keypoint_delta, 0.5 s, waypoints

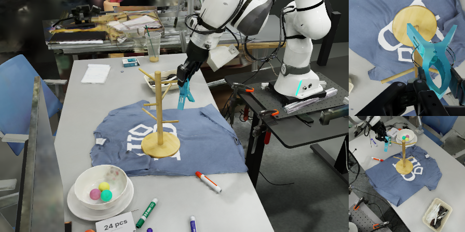R 31 537 956, -32 93 20, -58 -3 -81, 33. Camera 892, 0 58 81, 100 0 0

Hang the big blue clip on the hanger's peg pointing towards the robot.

R499499502479495484517498538
